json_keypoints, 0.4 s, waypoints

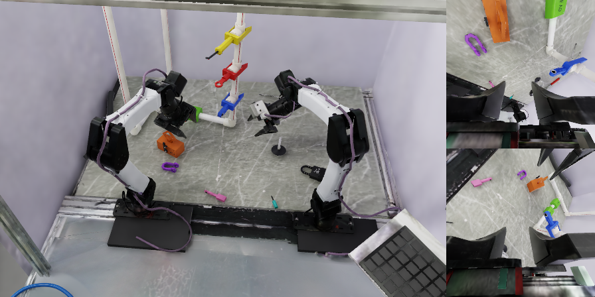R 248 -55 202, -15 79 -59, 73 49 47, 56. L 248 177 181, 40 -9 -91, 80 -44 40, 62. Camera -740 -45 1165, 67 7 -74, 9 -100 -1
{"right": {"points": [265.6, -150.3, 273.2, 220.2, -74.2, 183.8, 275.7, -36.8, 219.8]}, "left": {"points": [199.3, 188.2, 290.2, 280.6, 159.1, 197.4, 215.0, 195.4, 164.6]}}

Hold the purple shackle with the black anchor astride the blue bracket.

{"right": {"points": [254.4, -140.4, 262.4, 201.1, -80.1, 165.7, 249.8, -32.3, 198.2]}, "left": {"points": [194.1, 183.6, 241.5, 261.9, 188.8, 134.5, 186.7, 217.8, 119.6]}}
